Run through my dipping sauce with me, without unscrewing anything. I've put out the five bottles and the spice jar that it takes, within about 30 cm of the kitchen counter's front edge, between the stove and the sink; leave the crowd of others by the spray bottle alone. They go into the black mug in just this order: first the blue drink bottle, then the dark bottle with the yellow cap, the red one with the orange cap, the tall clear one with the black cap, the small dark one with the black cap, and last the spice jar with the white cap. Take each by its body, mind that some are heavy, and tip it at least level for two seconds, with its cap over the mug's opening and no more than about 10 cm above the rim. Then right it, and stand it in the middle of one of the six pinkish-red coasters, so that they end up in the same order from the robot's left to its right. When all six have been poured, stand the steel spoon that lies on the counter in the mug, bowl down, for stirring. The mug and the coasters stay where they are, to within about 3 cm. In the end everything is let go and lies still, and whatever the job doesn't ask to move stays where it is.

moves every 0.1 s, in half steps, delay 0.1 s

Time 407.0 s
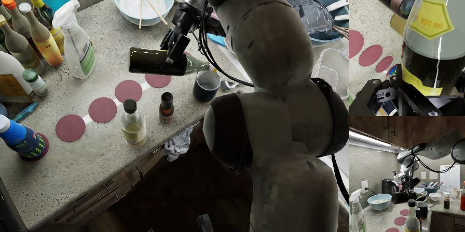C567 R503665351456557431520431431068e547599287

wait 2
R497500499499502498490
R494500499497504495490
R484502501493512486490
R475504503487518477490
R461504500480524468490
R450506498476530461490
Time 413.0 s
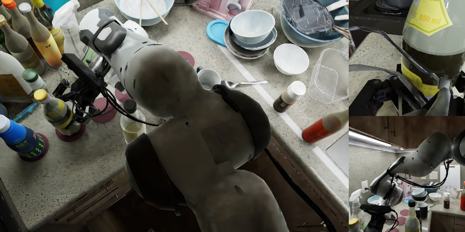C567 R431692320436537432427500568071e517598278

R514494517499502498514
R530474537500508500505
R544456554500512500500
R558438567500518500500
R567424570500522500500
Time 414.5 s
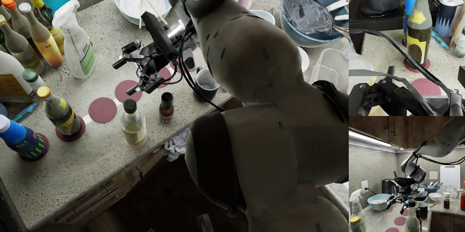C567 R477670342418539457455503589088e539578272

R665468455502538496500
R664478446505538497500
R664484439507538493500
R663488434507538493500
R662490433509538492500
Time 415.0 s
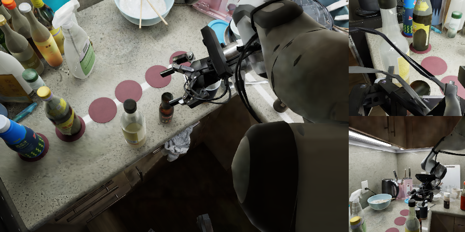C567 R507668335411539475475505597088e550567260

R661490431509538492500
R663492430509538492500
R661494431509538492500
R661498431507538493500
R662500433508538494500
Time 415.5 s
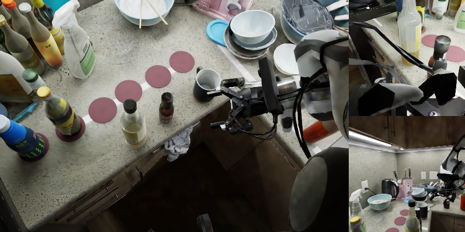C567 R537670321409541496498505600088e559559247

R662506435508538494500
R664512439507538495500
R666518442507536495500
R667520444505536497500
R669524445503534498500
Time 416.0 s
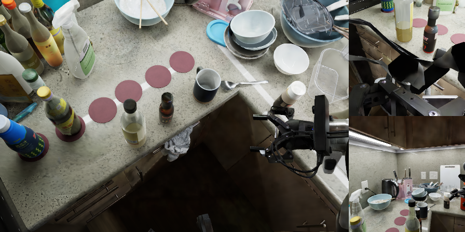C567 R565673309411541519522502597088e567557240

R670528444502532499500
R674534446501532497500
R680538452501530497500
R685538466501530497500
R691540478501532497500
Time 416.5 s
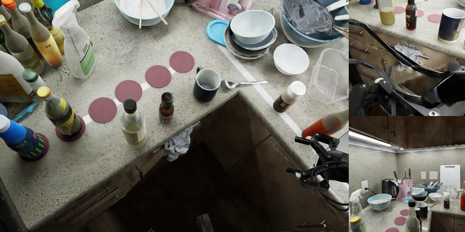C567 R590678298417540538542502591088e575560243

R684542500502530499500
R675544516502526499500
R652544539502520499500
R633544557502516499500
R609540578502512499500
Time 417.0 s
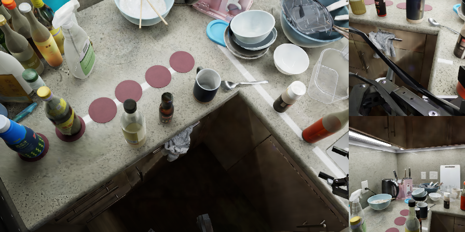C567 R619685296426539555560502580088e588571253

R592536592502510499500
R572528594501506502500
R559522590499506503500
R547514569
R542506551
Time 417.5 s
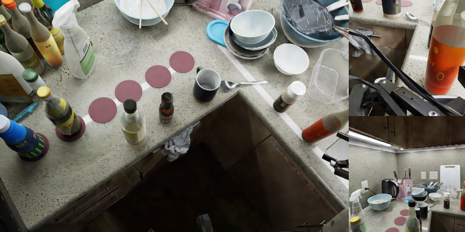C567 R630693312430538560565500576088e595582261

R539498532
R538494520
R535490512
R534490511
R533490509
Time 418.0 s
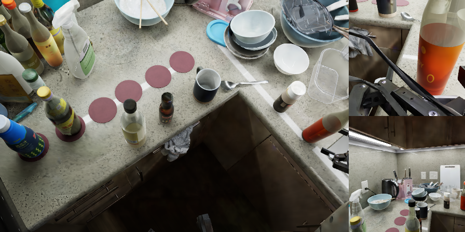C567 R631695316429538560565501576088e596585263

R531490510
R527492508
R517496508
R508498504
hold
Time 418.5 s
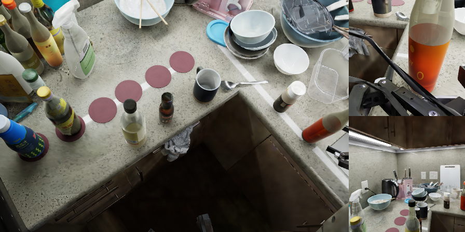C567 R635693317431538561566501575088e597585263

hold
hold
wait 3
R491500508502498499500
R482500520
R468502531502494499500
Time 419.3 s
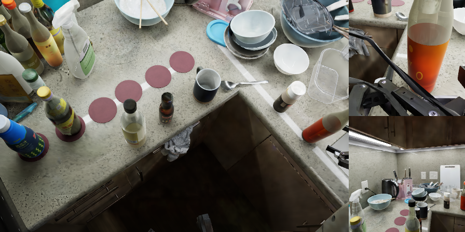C567 R635694317430538561566501575088e597586263

R457502539502490499500
R454502539499490498500
R454502536498490497500
R466502528497494495500
R476502521497496495500
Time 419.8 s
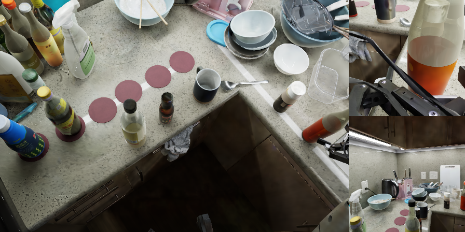C567 R628694324426535558562501579088e595586265

R487502513497500495460
R491502508497500495460
R496502505498502494460
R498502504498502494460
R498502504498502494460
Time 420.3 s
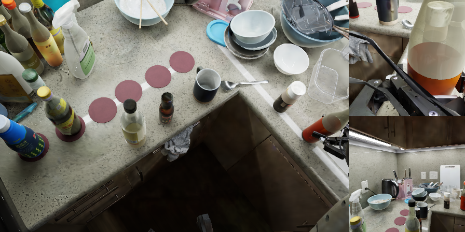C567 R625694325425535556560501580067e594586266

R497504502497502495460
R498496501497500495460
R499488498497500495460
R494468499497498495460
R491448497498496497490
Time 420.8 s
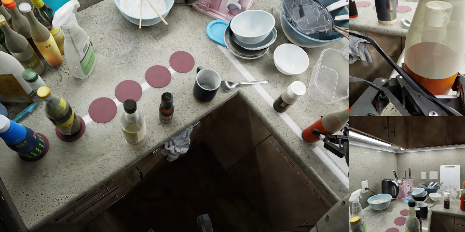C567 R626693326426536556561501579056e594585266

R484430494498492497490
R482420491499492498490
R483426490499494498490
R484438487
R484456484
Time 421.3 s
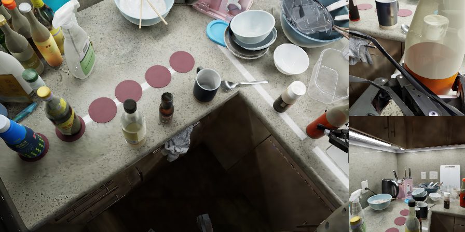C567 R625686328425538555559499581056e591581264

R483470482
R486478483
R487480485
R488480486
R488480486
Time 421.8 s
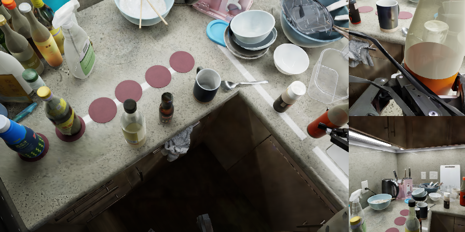C567 R625684327425537555559500581056e591580262

R489480488
R492482491
R497488495
R498494497
hold
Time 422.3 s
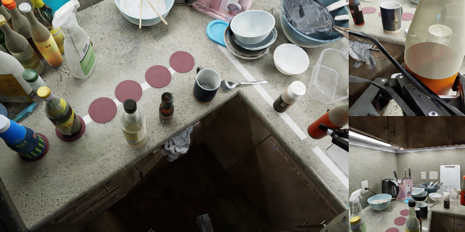C567 R623681326425538554558500581056e589577261

hold
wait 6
R502502503
R494502502497496502490
R485502503492496503490
R461500503483492507490
